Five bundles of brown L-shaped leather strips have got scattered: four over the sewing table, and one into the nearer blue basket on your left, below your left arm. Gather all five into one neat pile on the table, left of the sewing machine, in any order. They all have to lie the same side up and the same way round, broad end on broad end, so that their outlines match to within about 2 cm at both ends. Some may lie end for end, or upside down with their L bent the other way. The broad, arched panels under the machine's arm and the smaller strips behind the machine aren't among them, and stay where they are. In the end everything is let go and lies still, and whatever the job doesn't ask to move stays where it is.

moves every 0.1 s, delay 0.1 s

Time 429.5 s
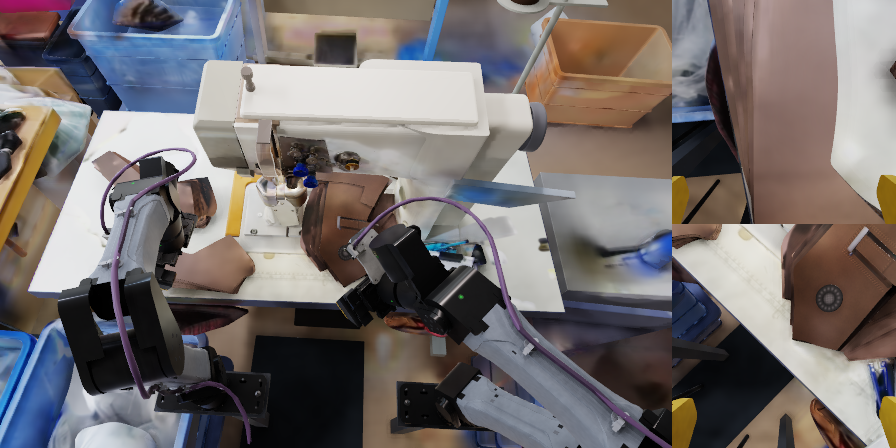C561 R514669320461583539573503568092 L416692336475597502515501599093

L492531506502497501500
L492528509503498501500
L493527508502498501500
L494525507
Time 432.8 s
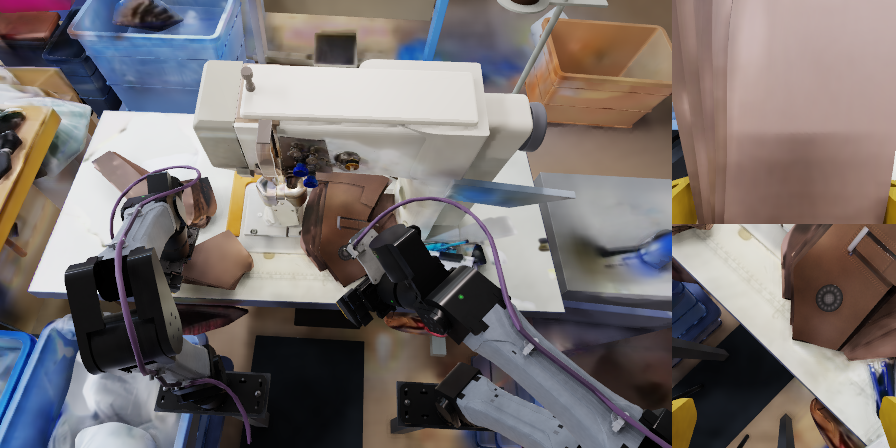C561 R514669320461583539573503568092 L414701339474597503512501599078

L471454561500520501490
L468474567497525500490
L466489568495528500490
L463492570496530500490
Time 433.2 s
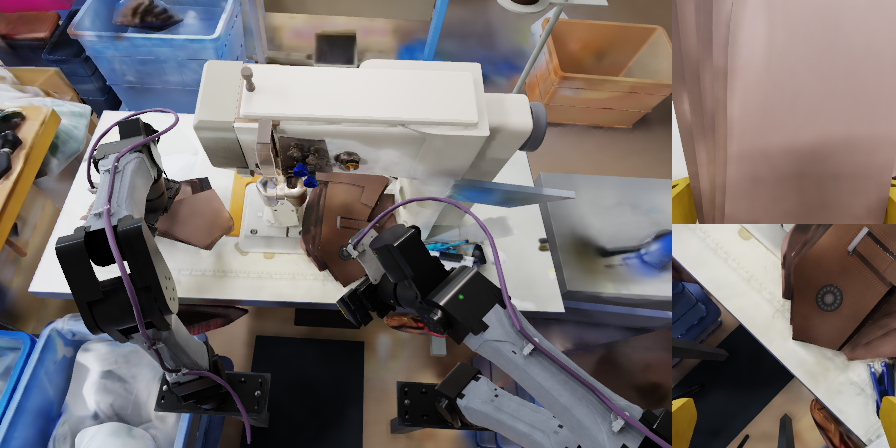C561 R514669320461583539573503568092 L405687358472595510525498597078

L464494565499529501490
L467496559500528501490
L478498543499524501490
L486499533499520500490
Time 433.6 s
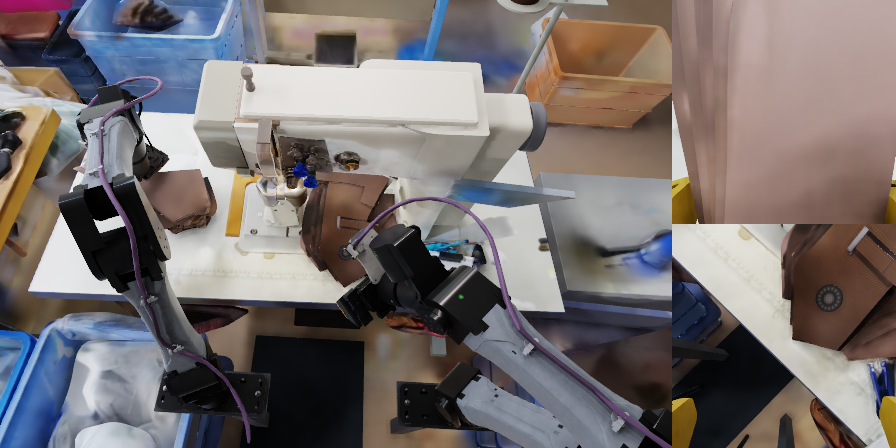C561 R514669320461583539573503568092 L390688382471595514551502586078

L497497518500514499490
L502495510501509498490
L503493506502505497490
L503493506502503497490
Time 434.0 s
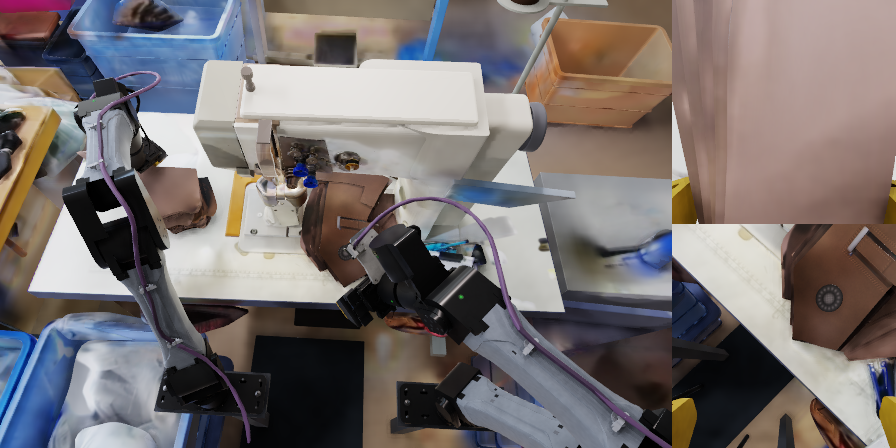C561 R514669320461583539573503568092 L387690387472595515561505579078

L503493506503502497490
L502494506503502498490
L502498504
L501498503
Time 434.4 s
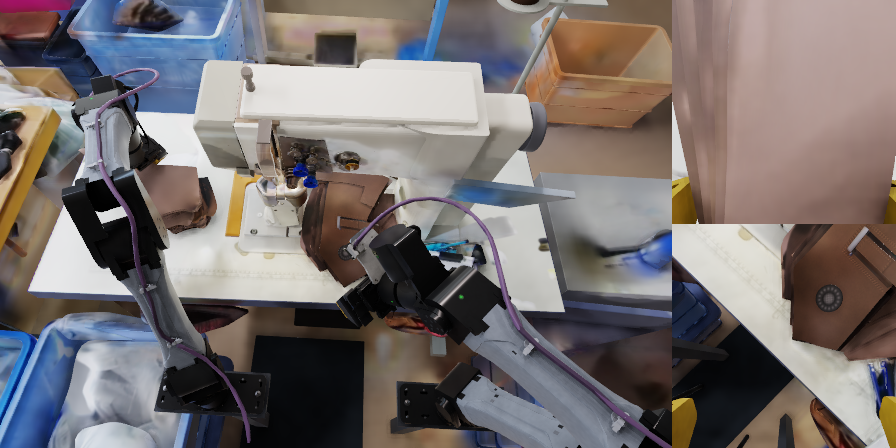C561 R514669320461583539573503568092 L388688388474595517563503578078

L500498502
L499499501
hold
hold
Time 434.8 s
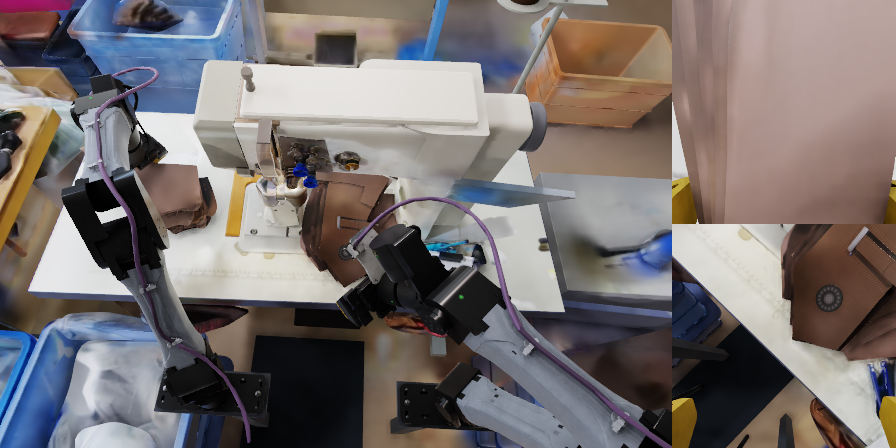C561 R514669320461583539573503568092 L388688388475595518563502577078

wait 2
L500509500499498500490
L500519500499497500490
L500525500499497500490
L499529500499497500490
L499529501
L498526502
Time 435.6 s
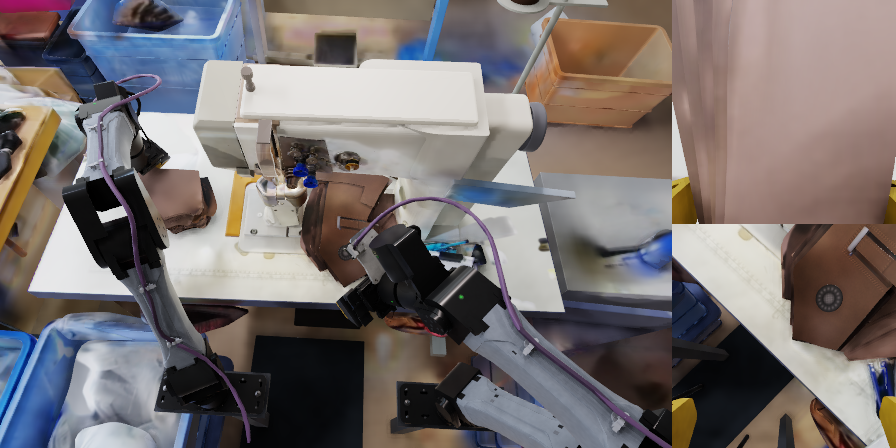C561 R514669320461583539573503568092 L388693388476596516563503578078

L498518502501498502490
L498512503501498502490
L498508503501498502490
L499508501
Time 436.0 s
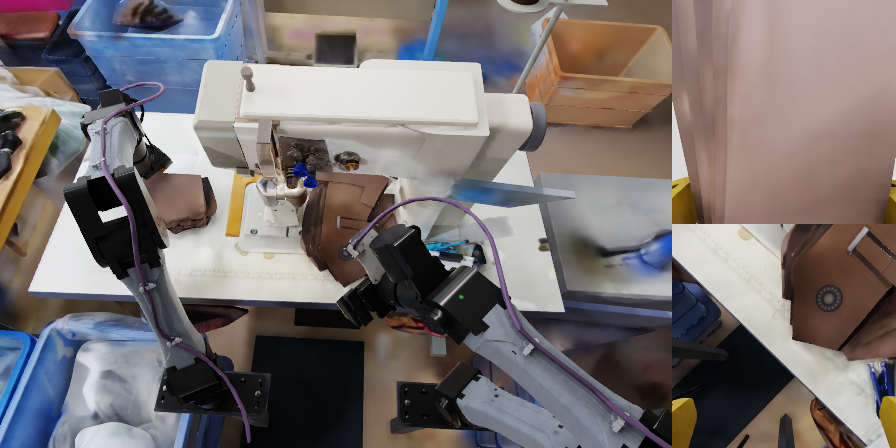C561 R514669320461583539573503568092 L388696388475596517563503578078

L499508500
L500508500
L500506499
L499504500
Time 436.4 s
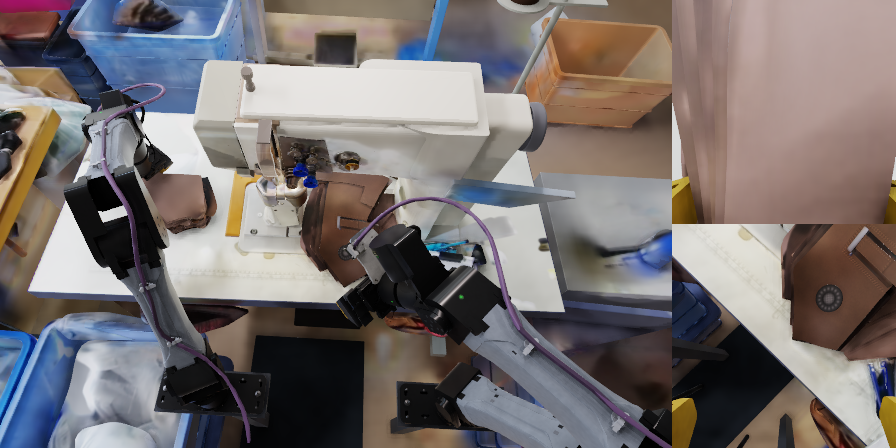C561 R514669320461583539573503568092 L388698388475595517562502578078

L498504499
L498503499
L498503499
L498503499
L498503498
L498502499
L499502499500499500516
L499502499500499500516
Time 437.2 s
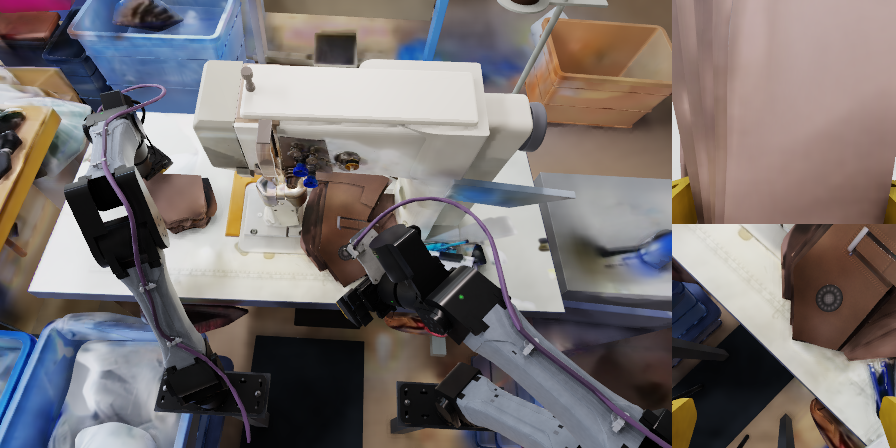C561 R514669320461583539573503568092 L388698388474595517562503579079

L500502499500499500514
L502499500
L503499500
L503499500
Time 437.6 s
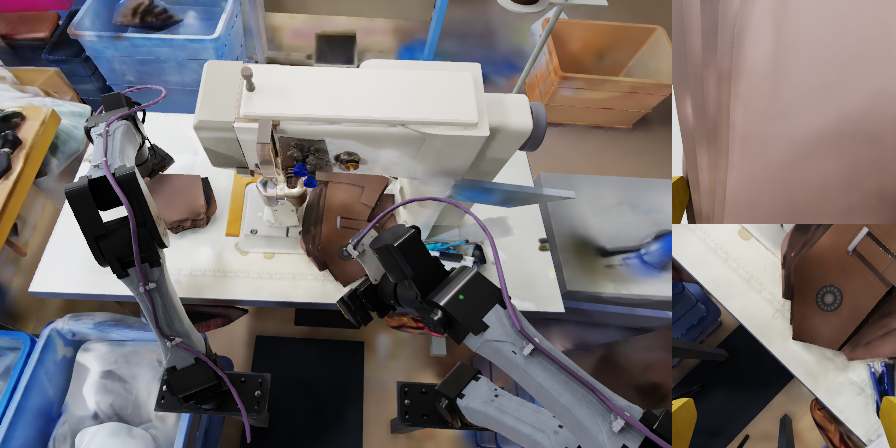C561 R514669320461583539573503568092 L387699388472595517560503580093

L503488500
L503476500
L507457500
L512441499500503499500
L531439478499503498500
L550444456497502497500
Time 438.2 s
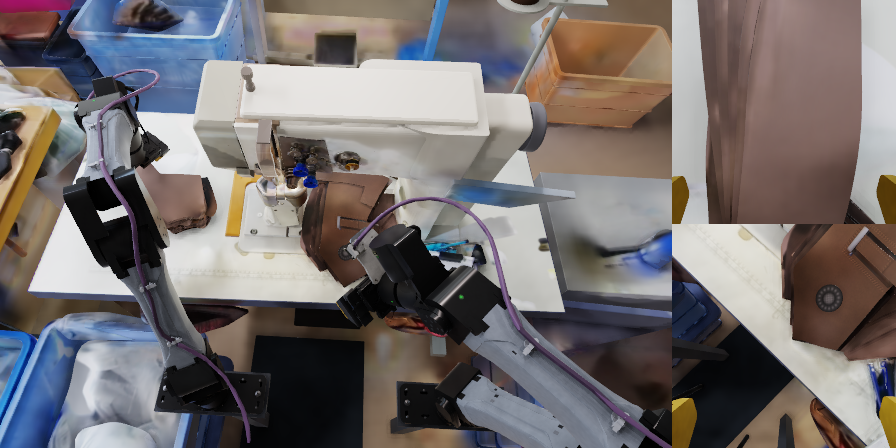C561 R514669320461583539573503568092 L387688390472594519560502580093

L562455438497502497500
L560455435
L542463447503499500500
L527474460503498501500
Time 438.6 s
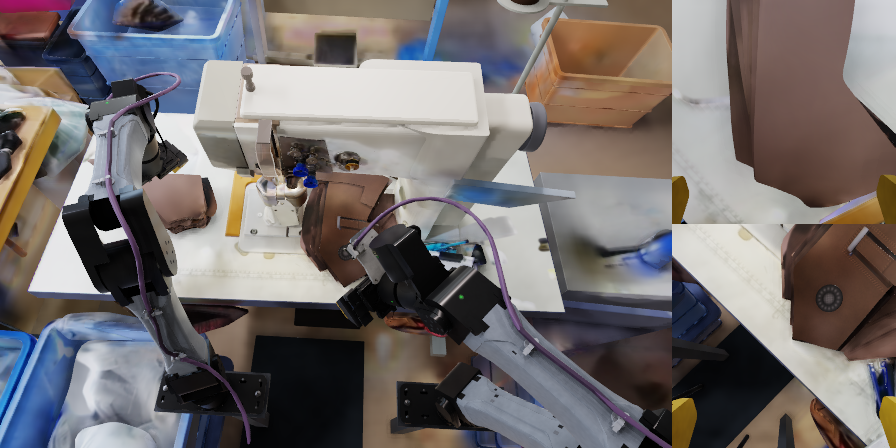C561 R514669320461583539573503568092 L404679373475596515563504578093

L513484476502497501500
L508489485
L504486493
L504485494
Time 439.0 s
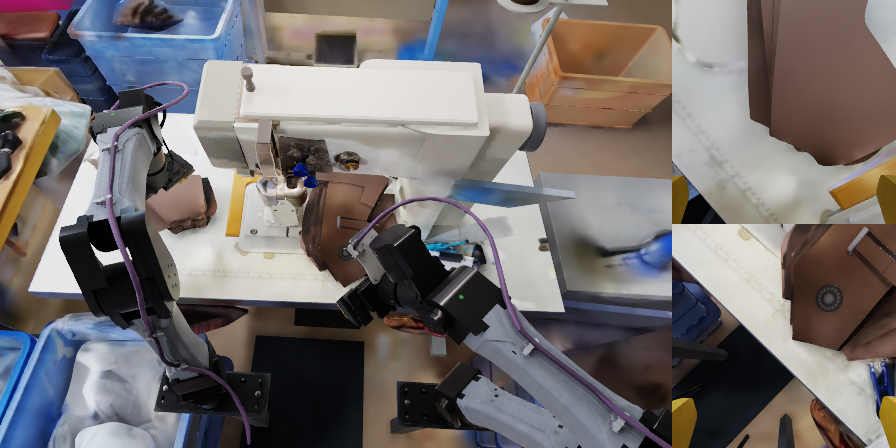C561 R514669320461583539573503568092 L408678367475596514561504579093

L504485494
L504485494
L503486495
L502489496
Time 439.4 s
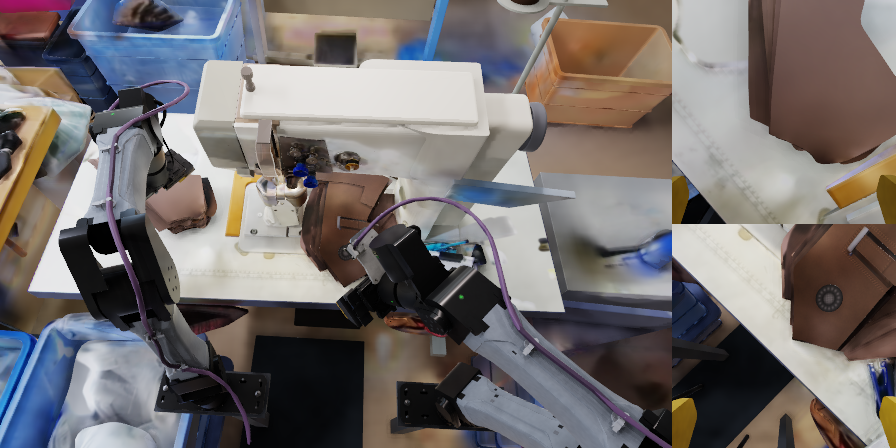C561 R514669320461583539573503568092 L408676366474595516561503579093

L501496497
L501500498
hold
hold
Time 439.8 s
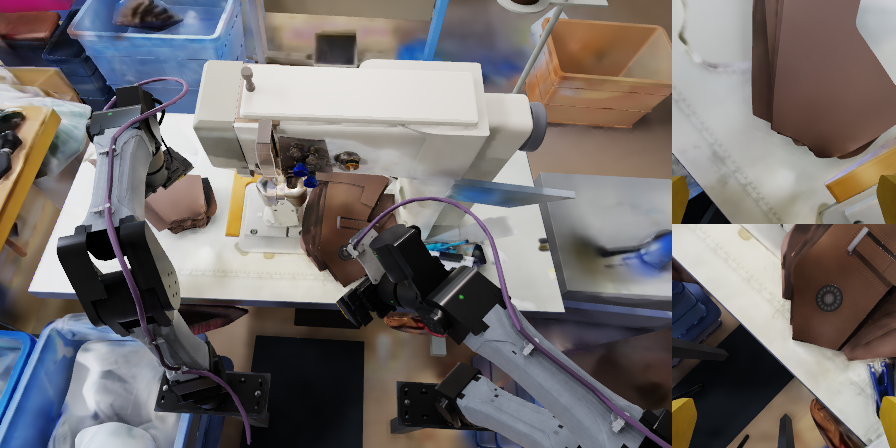C561 R514669320461583539573503568092 L408674365474595517561503579093

hold
hold
hold
hold
